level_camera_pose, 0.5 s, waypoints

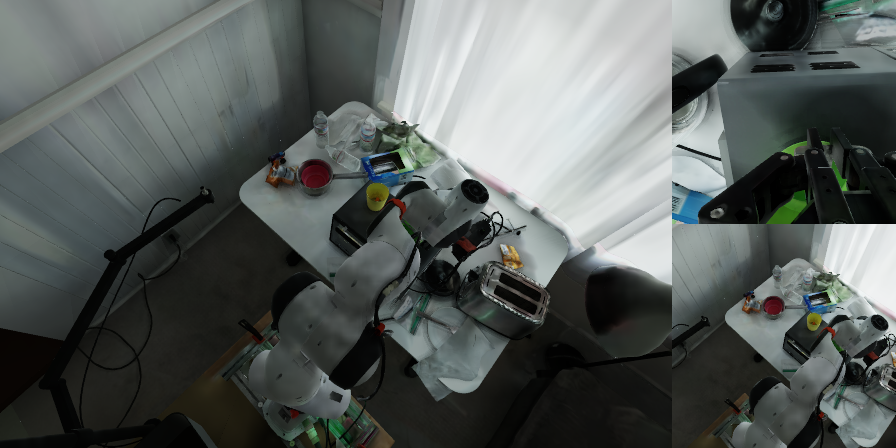R 297 1007 444, -7 100 6, -70 0 -71, 15. Camera 1268, 0 89 45, 100 0 0
R574752361493600506430500429015

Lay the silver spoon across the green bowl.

R573753360493600507430500429000
